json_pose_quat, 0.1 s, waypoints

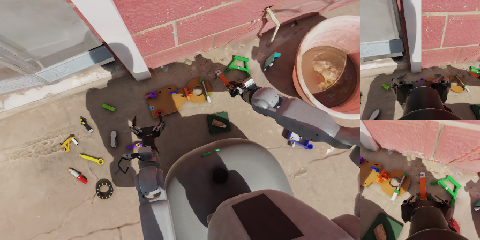R 463 -202 67, 48 14 -87, 31 -95 2, 21. L 428 206 231, 81 -14 -57, -16 -99 1, 97. Camera 312 99 1142, 5 -2 -100, -32 -95 0
{"right": {"position": [0.463, -0.202, 0.067], "rotation": [0.029, -0.954, -0.156, -0.254], "gripper": 0.021}, "left": {"position": [0.428, 0.206, 0.231], "rotation": [0.041, 0.882, -0.071, 0.464], "gripper": 0.097}}

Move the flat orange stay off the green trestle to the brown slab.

{"right": {"position": [0.461, -0.192, 0.075], "rotation": [0.033, -0.934, -0.216, -0.283], "gripper": 0.000}, "left": {"position": [0.426, 0.200, 0.233]}}
